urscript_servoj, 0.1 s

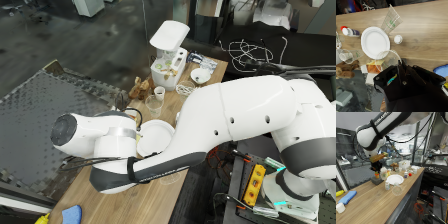R joints 22 35 0 -82 -13 109 25, 657 208 175, -2 -23 -97, 0 97 -23, 2. Camera 387 364 835, 23 -52 -82, -91 -41 0
servoj([0.3837, 0.6130, -0.0067, -1.4267, -0.2268, 1.9103, 0.4431])
rq_move(248)

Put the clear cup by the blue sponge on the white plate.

servoj([0.3310, 0.4792, -0.0217, -1.6486, -0.2298, 2.0367, 0.3931])
rq_move(255)
